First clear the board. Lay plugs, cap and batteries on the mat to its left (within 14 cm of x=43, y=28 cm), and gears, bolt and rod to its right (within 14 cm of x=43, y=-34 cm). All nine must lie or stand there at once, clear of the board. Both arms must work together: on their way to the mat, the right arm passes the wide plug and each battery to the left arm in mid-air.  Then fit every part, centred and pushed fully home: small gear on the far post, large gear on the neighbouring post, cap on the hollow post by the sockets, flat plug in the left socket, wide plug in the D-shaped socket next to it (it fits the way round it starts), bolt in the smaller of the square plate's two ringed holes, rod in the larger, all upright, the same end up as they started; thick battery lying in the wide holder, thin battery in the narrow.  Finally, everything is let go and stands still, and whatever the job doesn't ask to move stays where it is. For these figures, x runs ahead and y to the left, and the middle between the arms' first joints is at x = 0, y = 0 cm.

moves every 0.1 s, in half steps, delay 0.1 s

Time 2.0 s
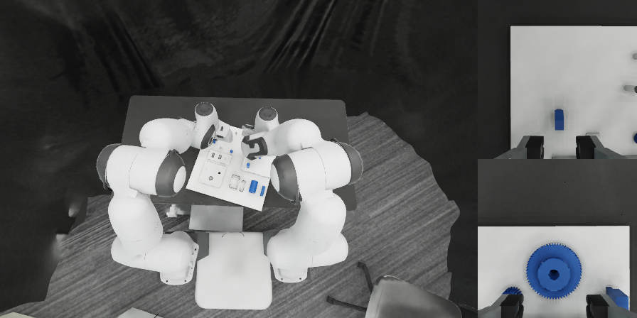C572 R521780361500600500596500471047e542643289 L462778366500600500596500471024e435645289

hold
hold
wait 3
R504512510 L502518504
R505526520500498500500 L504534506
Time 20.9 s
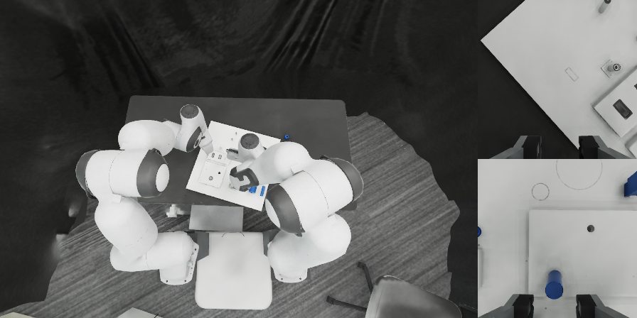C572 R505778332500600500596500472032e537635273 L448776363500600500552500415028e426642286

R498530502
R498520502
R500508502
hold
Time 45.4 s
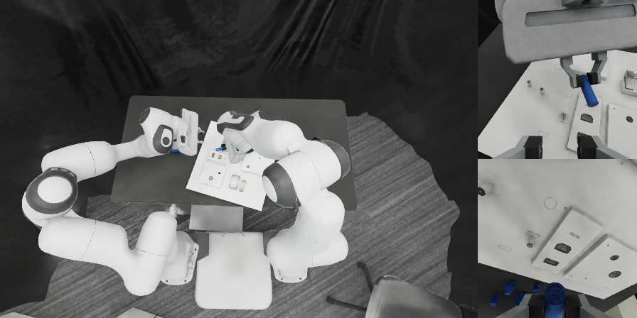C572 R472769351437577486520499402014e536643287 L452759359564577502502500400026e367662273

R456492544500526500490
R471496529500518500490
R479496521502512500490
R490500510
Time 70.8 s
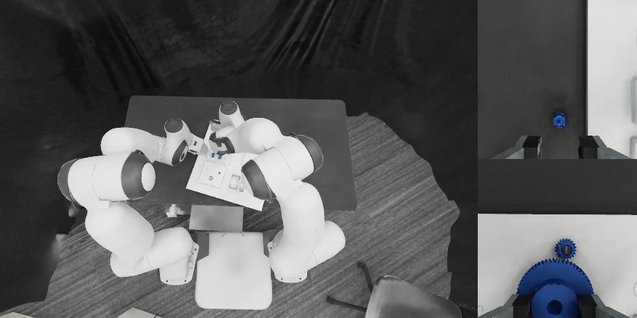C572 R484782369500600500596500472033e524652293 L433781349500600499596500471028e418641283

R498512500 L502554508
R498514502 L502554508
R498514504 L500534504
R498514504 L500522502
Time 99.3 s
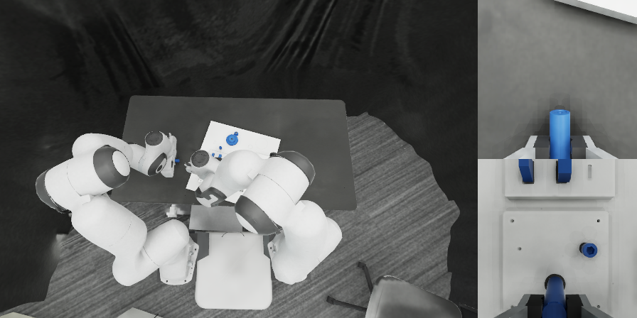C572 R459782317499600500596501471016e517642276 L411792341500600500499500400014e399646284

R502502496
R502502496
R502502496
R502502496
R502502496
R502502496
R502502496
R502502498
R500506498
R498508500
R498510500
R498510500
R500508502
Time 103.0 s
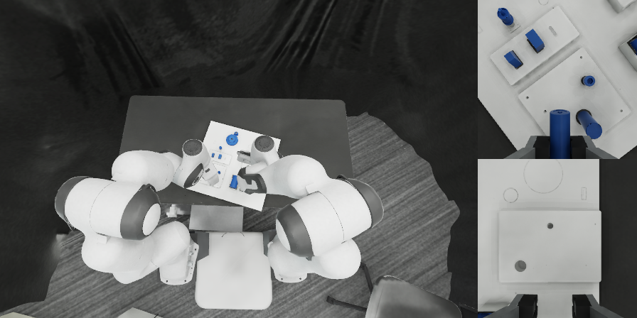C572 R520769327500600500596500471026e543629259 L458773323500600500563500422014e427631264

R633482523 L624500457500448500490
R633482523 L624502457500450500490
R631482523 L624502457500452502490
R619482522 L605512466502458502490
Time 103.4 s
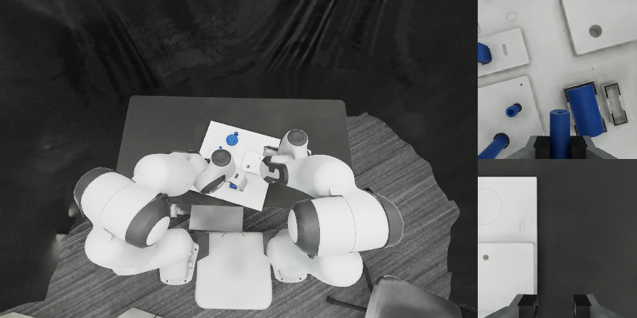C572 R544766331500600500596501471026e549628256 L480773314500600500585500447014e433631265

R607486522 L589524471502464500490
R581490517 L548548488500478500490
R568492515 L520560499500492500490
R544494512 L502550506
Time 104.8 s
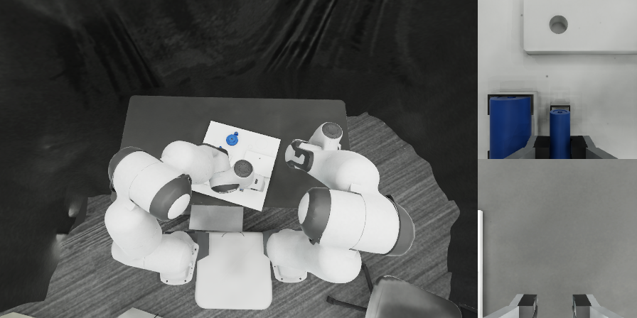C572 R574763336500600500596500471026e555628258 L498784308499600501596501471014e443641280

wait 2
L500506498498500500490
L502512496496500500490
L502514498
L500512502
L498508502
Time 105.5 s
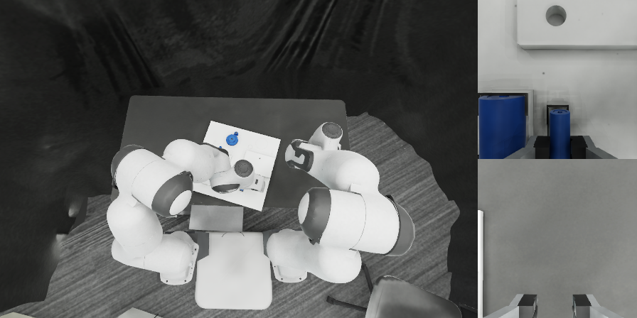C572 R574763336500600500596500471026e555628258 L499787308499600499596500471014e443642282

L500510500
L502508500
L502506500
L500506500
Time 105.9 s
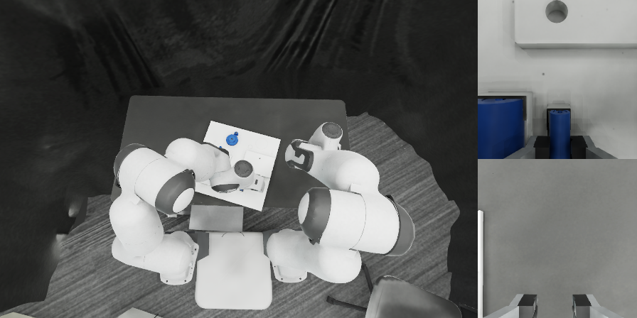C572 R574762336500600500596500471026e555628258 L499788308499600499596500471014e444643283

L500508500
L500506500
hold
hold
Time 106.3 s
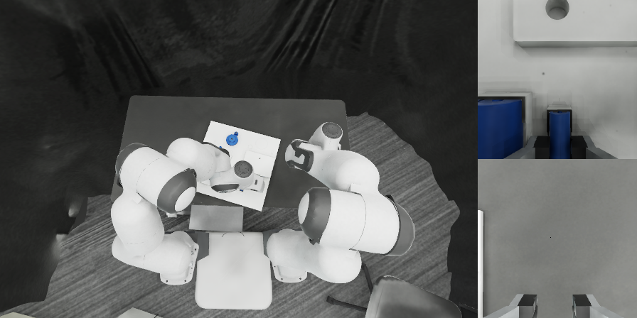C572 R574762336500600500596500471026e555628258 L498789308499600499596500471014e445644284

hold
L502500500500500500514
L504500498500500500507
L504500498500500500507
hold
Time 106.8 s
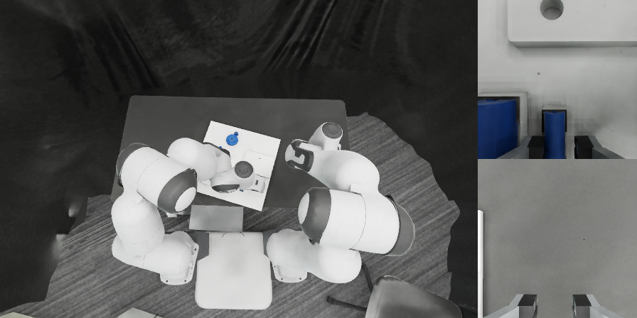C572 R574762336500600500596500471026e555628258 L499789308500600499596500471022e445644284

L496472500
L496444500
L483400515
L467382527
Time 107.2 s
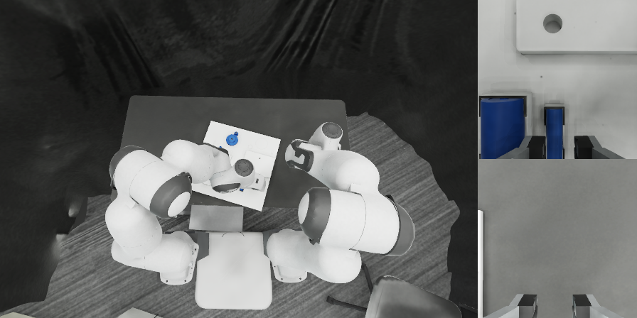C572 R574762336500600500596500471026e555628258 L499782309500600499596500471021e442640278

L450382542
L444390546
L448396544
L452396544
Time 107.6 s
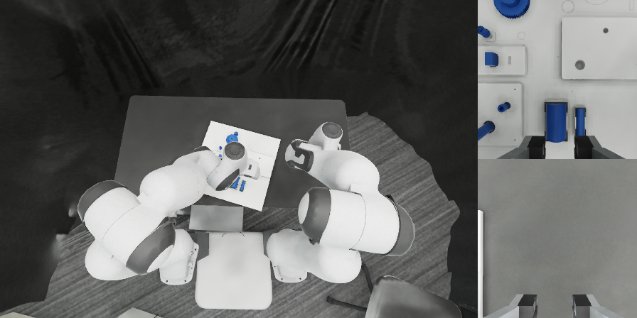C572 R574762336500600500596500471026e555628258 L490759318499600500596501471021e438629252

L458408540
L461422537498500498500
L469442527
L475450519
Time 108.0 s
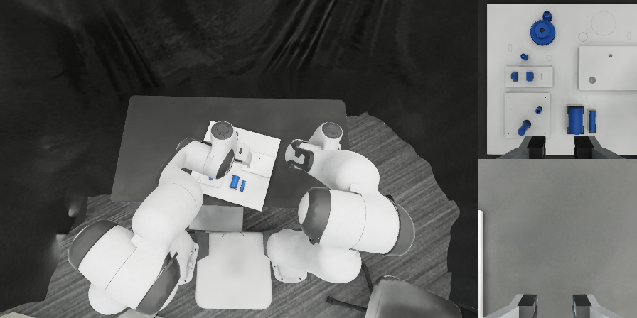C572 R574763336500600500596500471026e555628258 L482741327500600500596500471021e441628235

L486466511
L490478508
L496492502
L498498498
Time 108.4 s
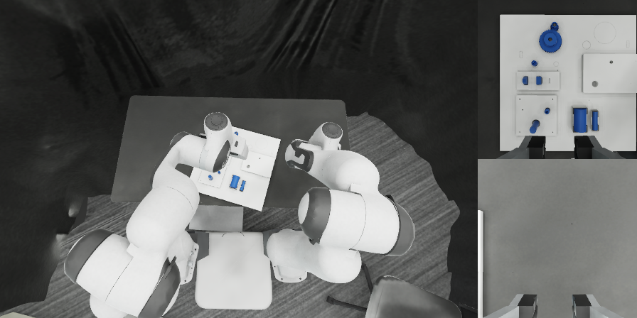C572 R574763336500600500596500471026e555628258 L479734330500600500596500471021e441628232

hold
L498500496
L498500496
L498500496
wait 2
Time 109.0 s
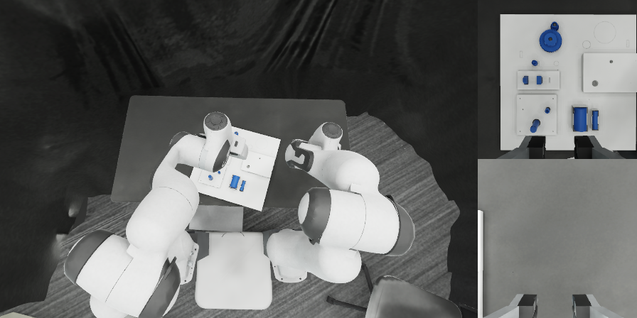C572 R574763336500600500596500471026e555628258 L479734330500600500596500471021e441628231

hold
hold
hold
hold
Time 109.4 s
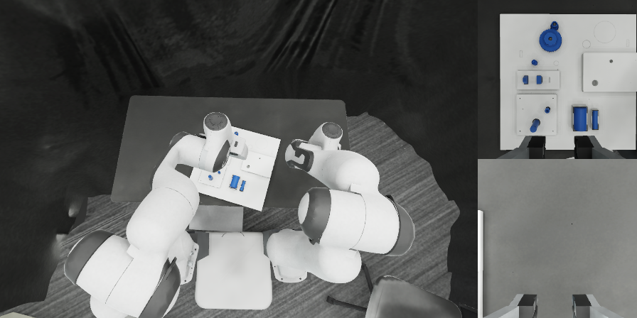C572 R574763336500600500596500471026e555628258 L479734330500600500596500471021e441628231

hold
hold
hold
hold
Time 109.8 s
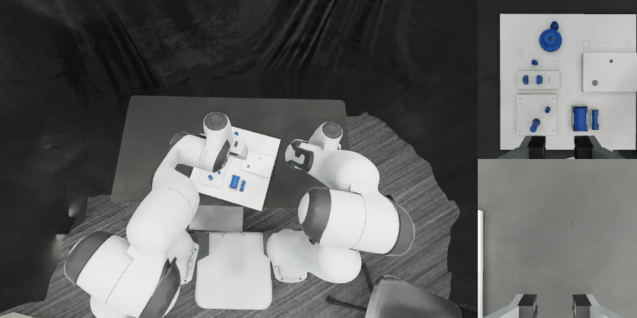C572 R574763336500600500596500471026e555628258 L479734330500600500596500471021e441628231

hold
hold
hold
hold
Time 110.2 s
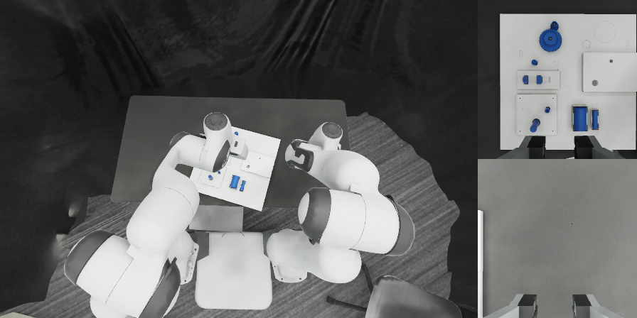C572 R574763336500600500596500471026e555628258 L479734330500600500596500471021e441628231

done
